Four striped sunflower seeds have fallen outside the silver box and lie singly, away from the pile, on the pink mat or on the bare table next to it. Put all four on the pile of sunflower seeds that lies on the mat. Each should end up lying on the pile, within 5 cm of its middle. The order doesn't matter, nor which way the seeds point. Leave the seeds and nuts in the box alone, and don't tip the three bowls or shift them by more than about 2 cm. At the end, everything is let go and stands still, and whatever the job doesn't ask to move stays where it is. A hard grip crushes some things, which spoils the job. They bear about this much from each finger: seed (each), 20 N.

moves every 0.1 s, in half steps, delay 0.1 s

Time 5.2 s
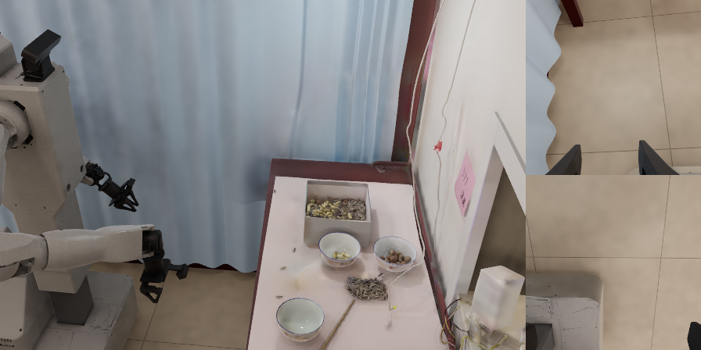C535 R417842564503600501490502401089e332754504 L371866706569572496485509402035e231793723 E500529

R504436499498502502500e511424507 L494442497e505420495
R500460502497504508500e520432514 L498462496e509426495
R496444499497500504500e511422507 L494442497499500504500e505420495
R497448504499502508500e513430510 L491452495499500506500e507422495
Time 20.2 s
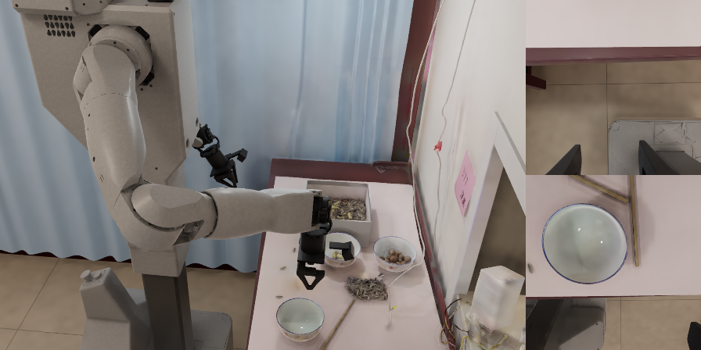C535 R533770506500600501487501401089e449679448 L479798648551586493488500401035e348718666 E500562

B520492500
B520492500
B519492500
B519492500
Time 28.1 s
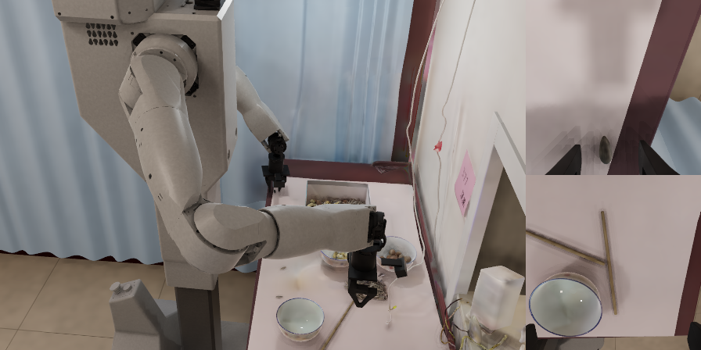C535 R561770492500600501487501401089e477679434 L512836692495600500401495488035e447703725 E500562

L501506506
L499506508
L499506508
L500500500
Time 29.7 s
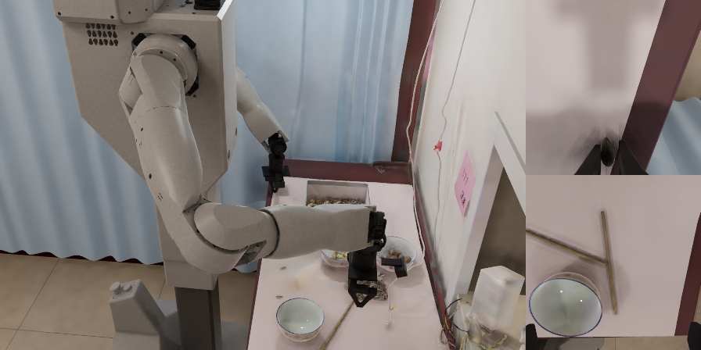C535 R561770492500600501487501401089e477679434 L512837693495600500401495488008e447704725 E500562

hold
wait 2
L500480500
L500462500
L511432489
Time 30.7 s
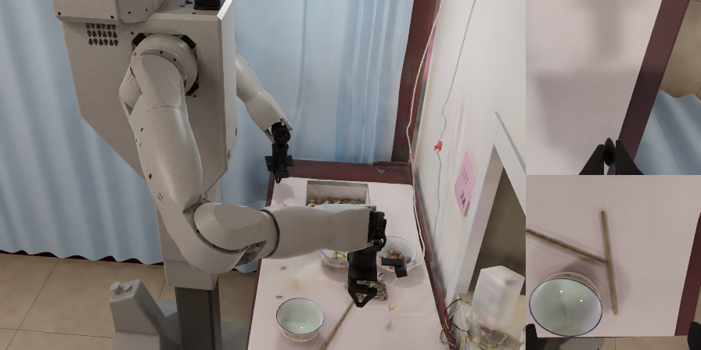C535 R561770492500600501487501401089e477679434 L516821686494600501401495488007e450695730 E500562

L515482476
L502496500
L500498504
hold
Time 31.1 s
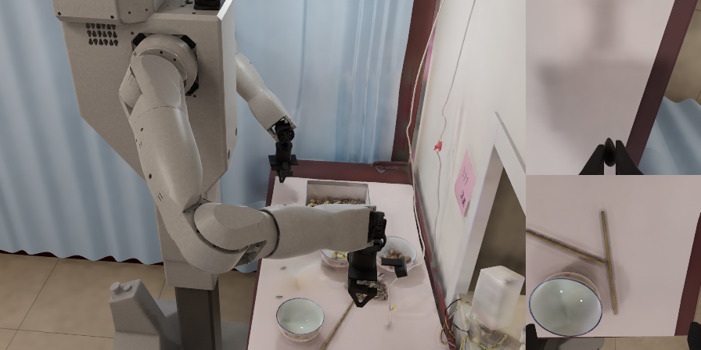C535 R561770492500600501487501401089e477679434 L519818682496600499401496488007e451695730 E500562

hold
L505488489500506500500
L513478474500510500500
L521468457498516500500
L538458449498518496500
L546452448498520496500
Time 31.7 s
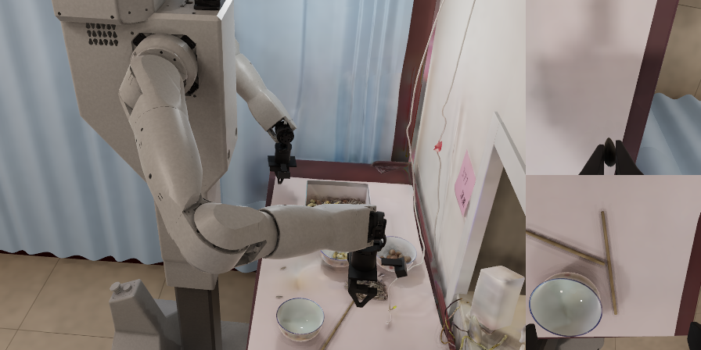C535 R561770492500600501487501401089e477679434 L518816677494600500400494496007e453695730 E500562

L544450446498520496500
L539454443498520496500
L539456441498520496500
L542464434498522498500
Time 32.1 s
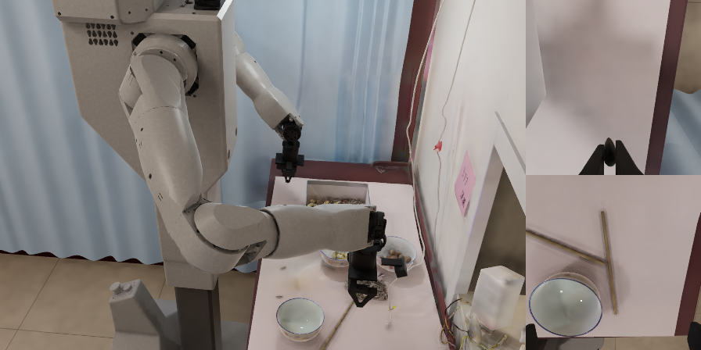C535 R561770492500600501487501401089e477679434 L525808668495600500401495510007e458697729 E500562

L544470430498522496500
L547480424496520497500
L545486424496520497500
L547492424496520497500
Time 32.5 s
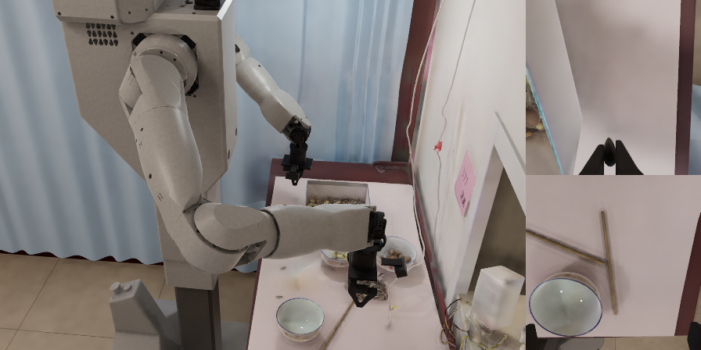C535 R561770492500600501487501401089e477679434 L532804654495600500404495526007e464704723 E500562

L547492428498520496500
L546492430498520498500
L547492428498520496500
L547492428498520496500
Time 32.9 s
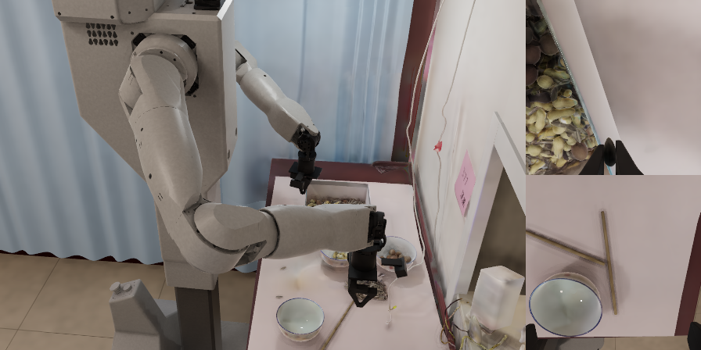C535 R561770492500600501487501401089e477679434 L538804643496600501408496538007e470712717 E500562

L545492426498520498500
L543492426498520498500
L545492428498520496500
L543492428498520498500
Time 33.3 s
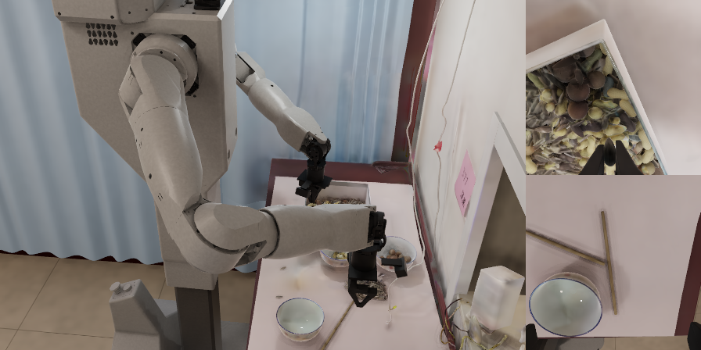C535 R561770492500600501487501401089e477679434 L546804628497600501415497552007e478720707 E500562

L543492428498520498500
L545492428498522498500
L543492426498522498500
L541492428498520498500
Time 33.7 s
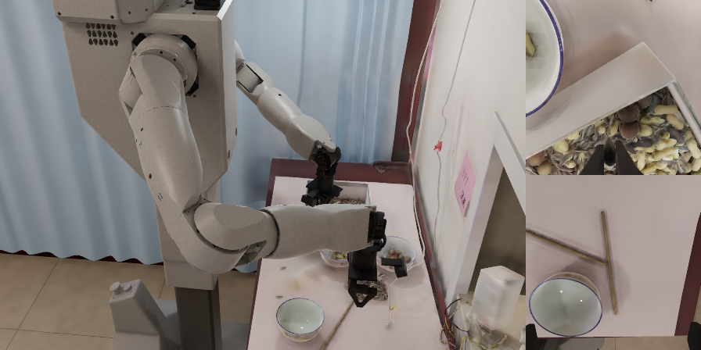C535 R561770492500600501487501401089e477679434 L551804617496600501422497563007e485725698 E500562

L541492428498520498500
L541496428498520498500
L543500428498520498500
L541502428498520498500
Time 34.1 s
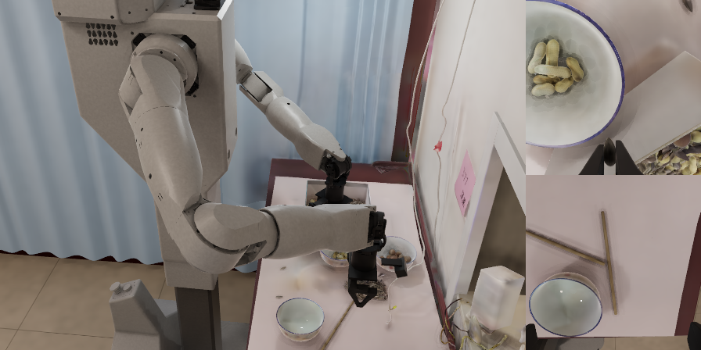C535 R561770492500600501487501401089e477679434 L559805603497600500433498574007e494729686 E500562

L539506429498522498500
L540508431500522498500
L540508431500520498500
L541506426498520498500
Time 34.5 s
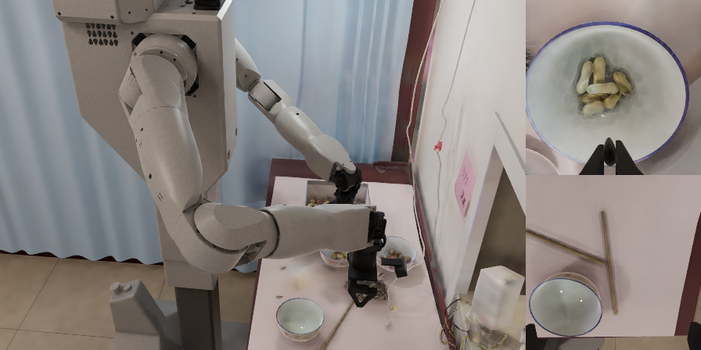C535 R561770492500600501487501401089e477679434 L565808593497600501443497582007e501732676 E500562

L541506426498520498500
L541506428498520498500
L539506429498522498500
L537510429500522498500
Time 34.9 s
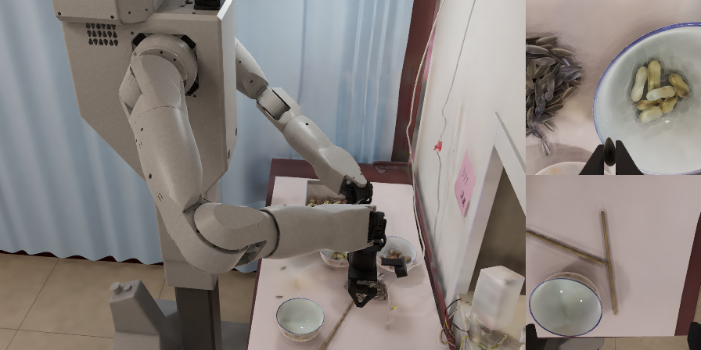C535 R561770492500600501487501401089e477679434 L571811580497600501456498590007e508733663 E500562

L540512431500520498500
L538516431498520498500
L536522433498520498500
L530528446500518498500
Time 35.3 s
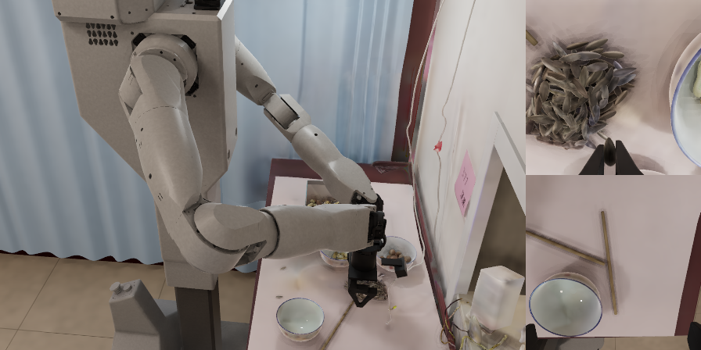C535 R561770492500600501487501401089e477679434 L578816568498600500469499595007e514732650 E500562

L521530457500516498500
L511516474500510500500
L508518487500508500500
L509522493500508500500
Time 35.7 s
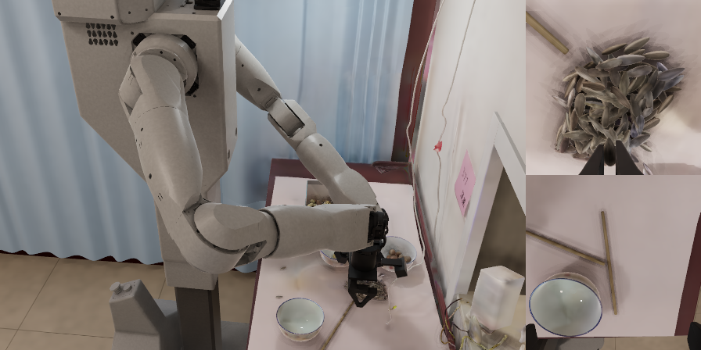C535 R561770492500600501487501401089e477679434 L581822560499600500479500598007e517731639 E500562

L510518497502506500500
L503514496500506500500
L505512491498506498500
L503508494
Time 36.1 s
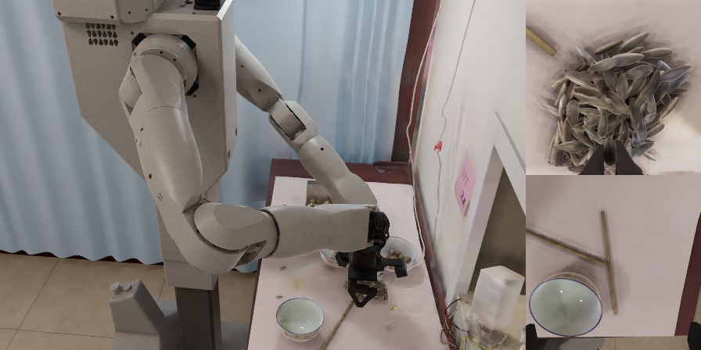C535 R561770492500600501487501401089e477679434 L582826561499600501482499598007e517731637 E500562

L503508496500504500500
L504510498500506500500
L504508498
L501506496500504500500
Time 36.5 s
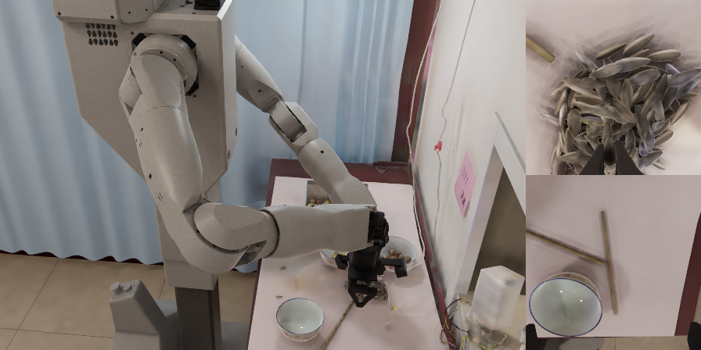C535 R561770492500600501487501401089e477679434 L582829560499600501485499599007e517731635 E500562

L503506496500504500500
L504504498
L504498498
L503494496
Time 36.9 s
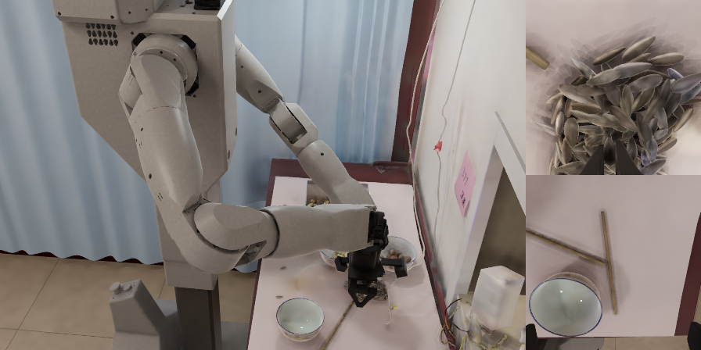C535 R561770492500600501487501401089e477679434 L582831560499600501487499599007e517731634 E500562

L504494498
L501494496
L502496498
hold
L500496498
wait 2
L500498502500500500528
L500498500500500500528
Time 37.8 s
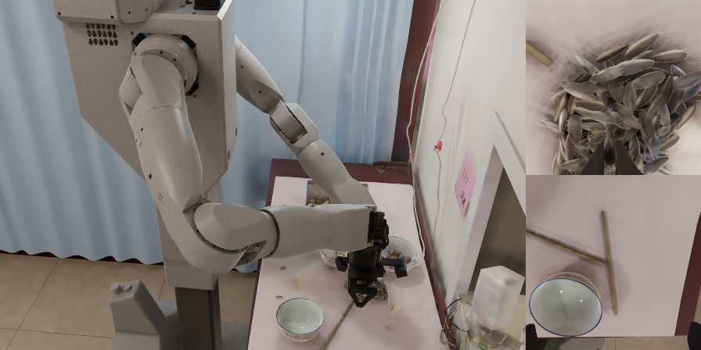C535 R561770492500600501487501401089e477679434 L582831560499600501487499599012e517730634 E500562

L500498502500500500518
hold
hold
hold
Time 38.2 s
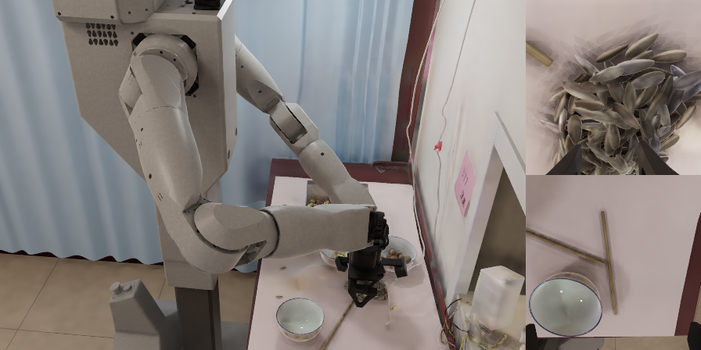C535 R561770492500600501487501401089e477679434 L582831560499600501487499599034e517730634 E500562

hold
L500480498
L498464498
L488448498500502498500
L480444502
L456466503500502500500
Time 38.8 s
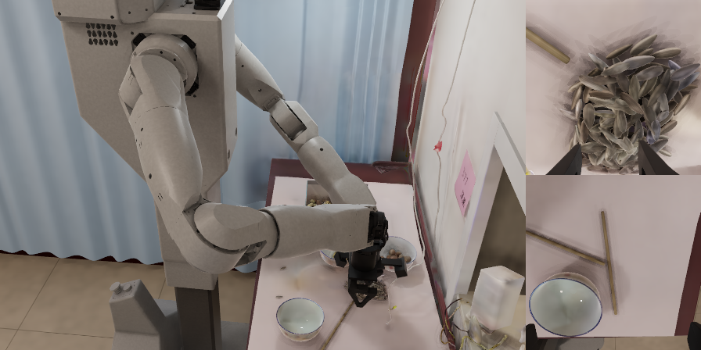C535 R561770492500600501487501401089e477679434 L581823558500600501490499599034e517730637 E500562

L437488500
L417512498
L411520495502502504500
L415518497
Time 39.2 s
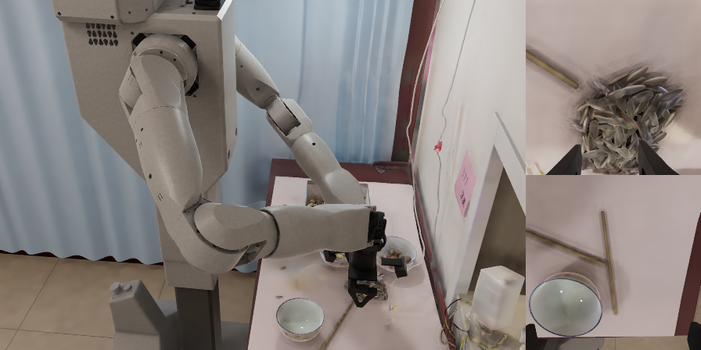C535 R561770492500600501487501401089e477679434 L571820557501600501490499600034e514732644 E500562

L423512496502502500500
L425510495
L423514498502502502500
L421514496
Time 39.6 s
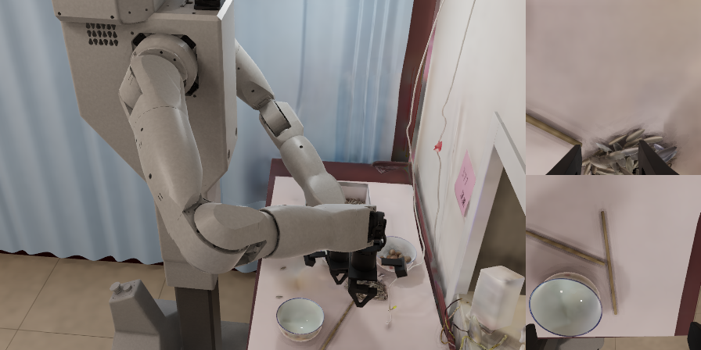C535 R561770492500600501487501401089e477679434 L554822556501600502492498600034e507736647 E500562

L421514496500502502500
L423512496
L421514498502502502500
L423514498
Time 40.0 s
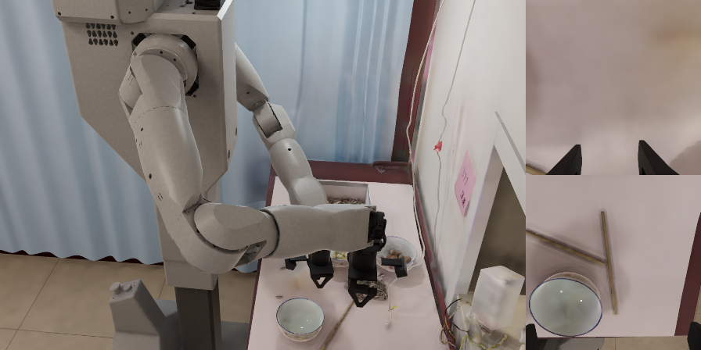C535 R561770492500600501487501401089e477679434 L542824554500600502493498600034e502739649 E500562

L421514496502502500500
L429512495
L437512498
L464508501500502502500
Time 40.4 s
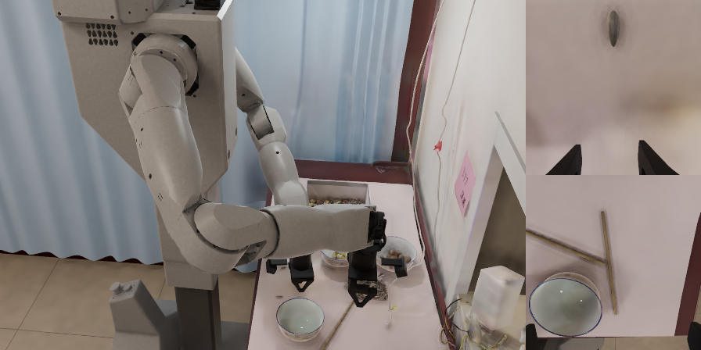C535 R561770492500600501487501401089e477679434 L528827553501600503495497600034e497742650 E500562

L472508501
L474510501
L478508501
L478510501
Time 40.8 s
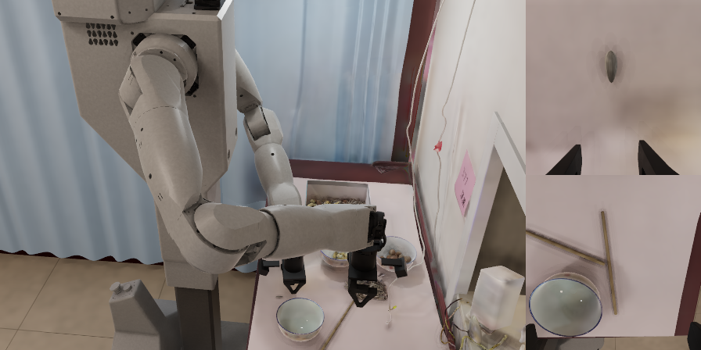C535 R561770492500600501487501401089e477679434 L523829553500600504496496600034e494743651 E500562

L478512499
L484512500
L484510500
L486510502
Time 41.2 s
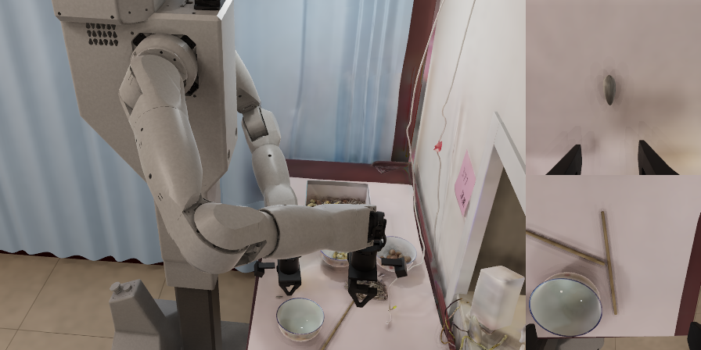C535 R561770492500600501487501401089e477679434 L520831553500600504496496600034e493743651 E500562

L486510500
L486510498
L486510500
L490506499
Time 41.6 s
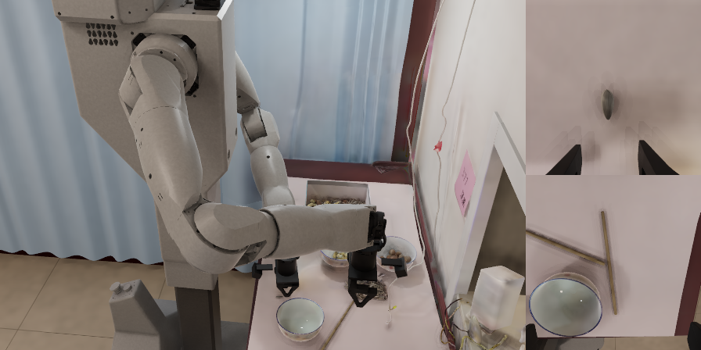C535 R561770492500600501487501401089e477679434 L519833553500600504496496600034e492744651 E500562

L492502499
L496500499
hold
hold
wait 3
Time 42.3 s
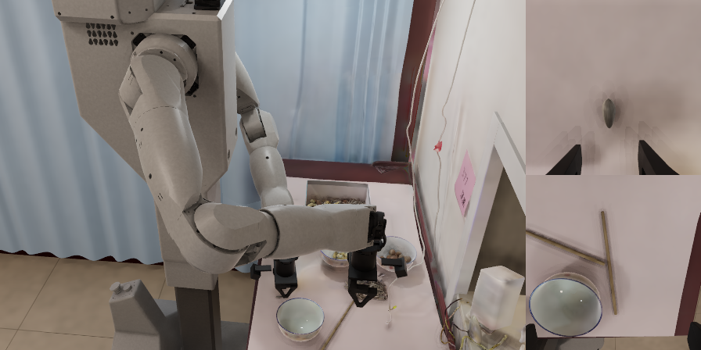C535 R561770492500600501487501401089e477679434 L518833553500600504496496600034e492744651 E500562

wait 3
L496502500
L490506499502500500500
L488506500
L486506500
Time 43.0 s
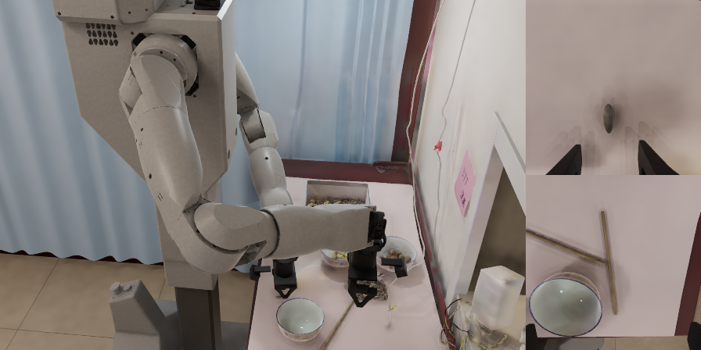C535 R561770492500600501487501401089e477679434 L517834553500600504495496600034e491744650 E500562

L486506500
L490506501
L488506501
L488506500
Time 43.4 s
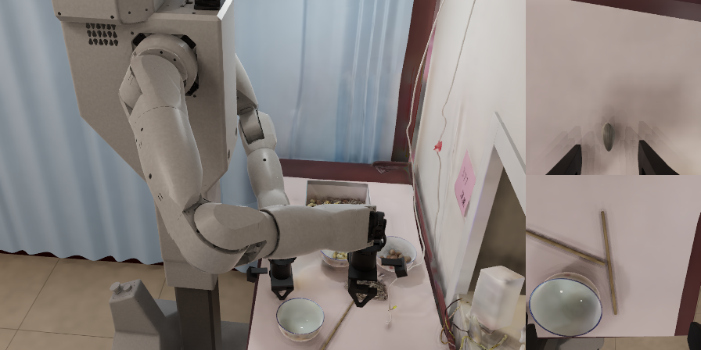C535 R561770492500600501487501401089e477679434 L515836553500600505495495600034e490745650 E500562

L490506499
L490506501
L494504499
L496504500
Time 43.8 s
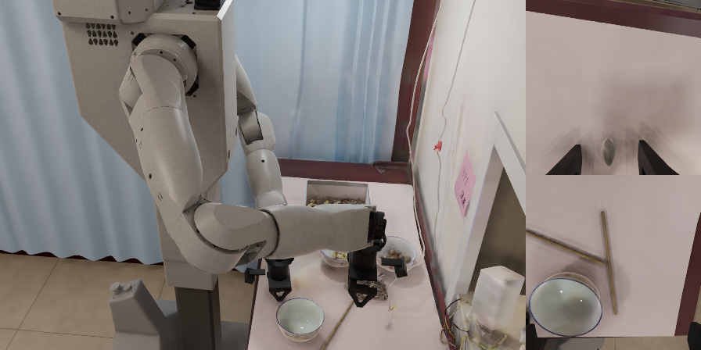C535 R561770492500600501487501401089e477679434 L513837553500600505495495600034e489745650 E500562

L496504500
L496506499
L496508499
L500500500
hold
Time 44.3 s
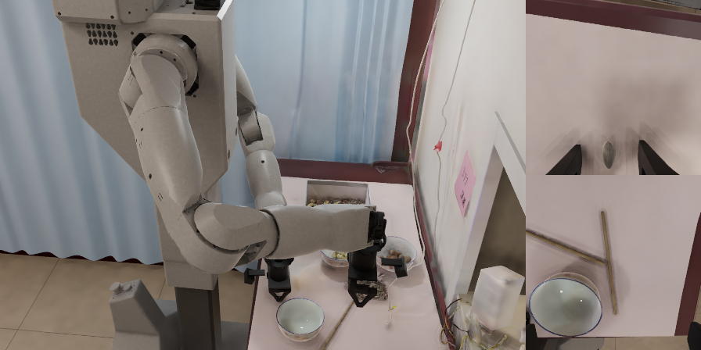C535 R561770492500600501487501401089e477679434 L513837553500600506496494600034e489745649 E500562

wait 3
L500498498
L498498498500500500493
L498498498500500500493
L500498500500500500486
L500498502500500500486
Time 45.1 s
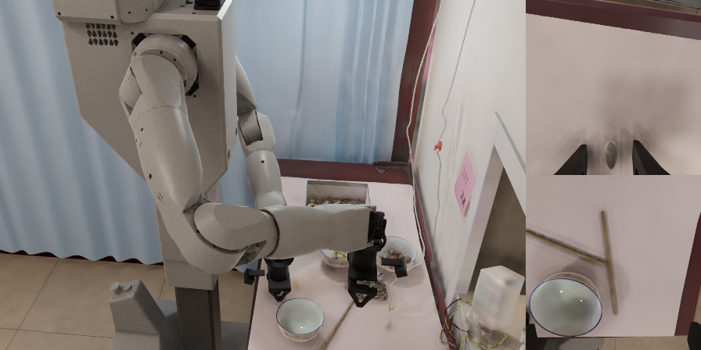C535 R561770492500600501487501401089e477679434 L513837553500600505495495600025e489745649 E500562

L500498502502500500487
L500498500502500500493
hold
hold
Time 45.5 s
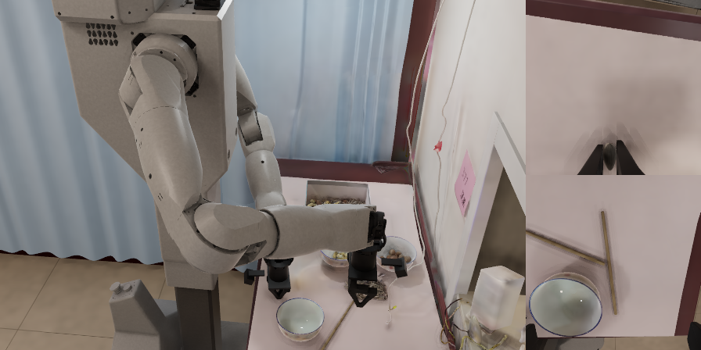C535 R561770492500600501487501401089e477679434 L513837553500600505496495600008e489745649 E500562

hold
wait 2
L500480502
L502462502
L522440497
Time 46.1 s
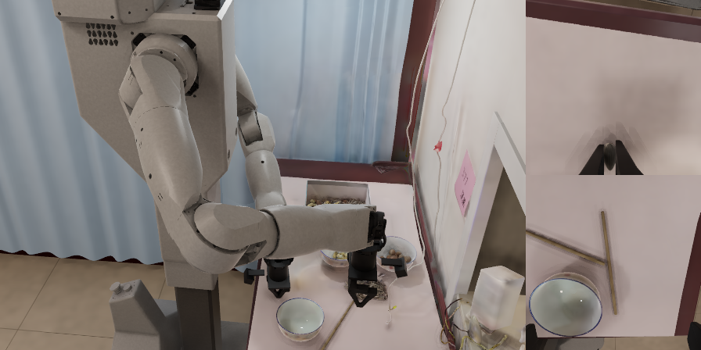C535 R561770492500600501487501401089e477679434 L513836553500600507496493600007e489745649 E500562

L542430501
L559448503
L559470503
L539486503
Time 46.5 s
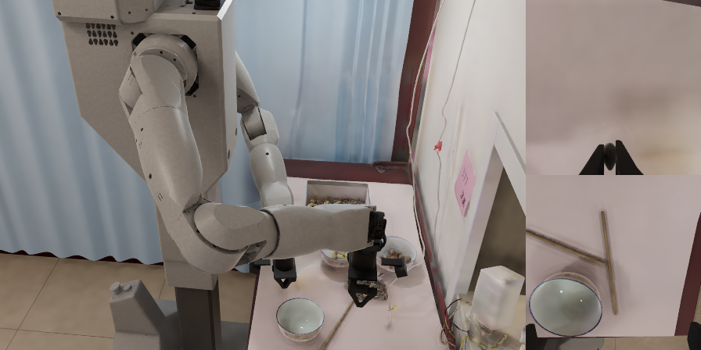C535 R561770492500600501487501401089e477679434 L521826554501600506495494600007e493743652 E500562

L527492503
L520494501
L520494499
L518492500
